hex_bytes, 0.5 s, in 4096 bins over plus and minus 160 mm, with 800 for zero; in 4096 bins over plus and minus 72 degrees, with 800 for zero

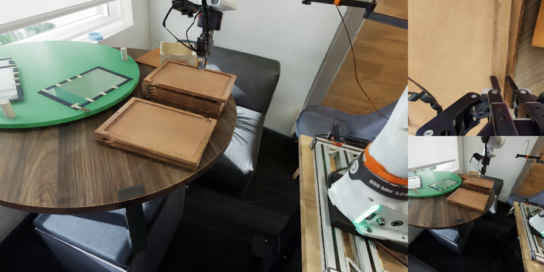R 30 319 736, -7 95 -30, 27 31 91, 14. Camera 391, 8 65 76, 99 -12 0

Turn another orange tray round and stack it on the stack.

7FC7FB7FD8047FE7FEFE8
